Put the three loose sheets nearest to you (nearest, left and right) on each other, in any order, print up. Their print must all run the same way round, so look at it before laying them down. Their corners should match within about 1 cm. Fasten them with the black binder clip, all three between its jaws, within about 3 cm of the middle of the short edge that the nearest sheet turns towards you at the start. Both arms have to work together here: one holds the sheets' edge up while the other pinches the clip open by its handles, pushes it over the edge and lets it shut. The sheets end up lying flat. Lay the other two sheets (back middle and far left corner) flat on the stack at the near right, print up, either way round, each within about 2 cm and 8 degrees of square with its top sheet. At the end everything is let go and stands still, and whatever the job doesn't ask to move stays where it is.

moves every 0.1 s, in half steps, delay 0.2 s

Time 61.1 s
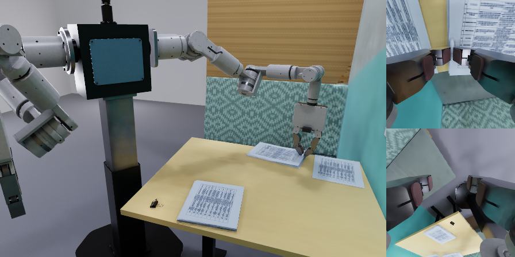C519 R375615418502600501445500584101e396568459 L649660594500600500417500556015e578556632 E516552

hold
L500498500500498500510
L500496500500498500510
L500490500500500500511
L500486500500500500508
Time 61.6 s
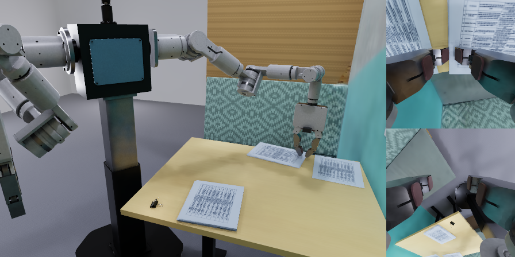C519 R375615418502600501445500584101e396568459 L649659594500600500417500556029e578555631 E516552

L500478500500500500515
L501472502502500499514
L503470500
L502470499
L502454496
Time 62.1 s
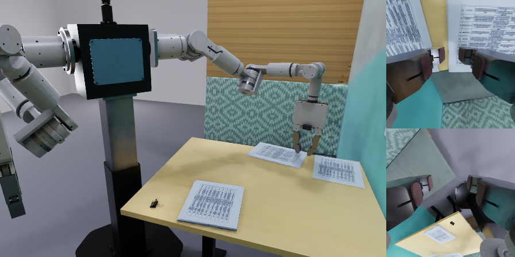C519 R375615418502600501445500584101e396568459 L649653594500600501417499556044e579553631 E516552

L502440493
L506418472499494498511
L508404453499492498511
L512436409499488498540
L512474373499482498540
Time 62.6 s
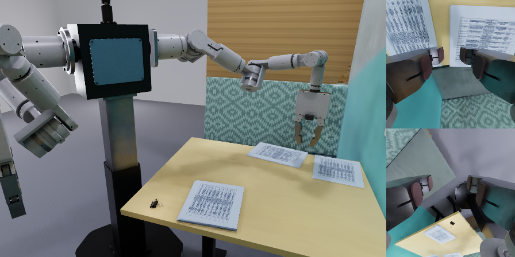C519 R375615418502600501445500583101e396568459 L650635588501600501414500551068e582547624 E516552

L502494364498484501521
L500496370498486501506
L496498394500488500500
L493496417499490498500
L495498445497494500500
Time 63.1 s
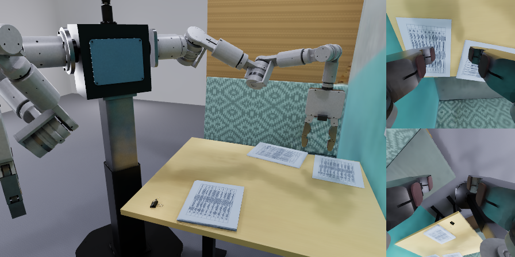C519 R375615418502600501445500584101e396568459 L650633559500600501408500540100e585541605 E516552

L497500467498496501500
L499500486
L498500494
hold
hold
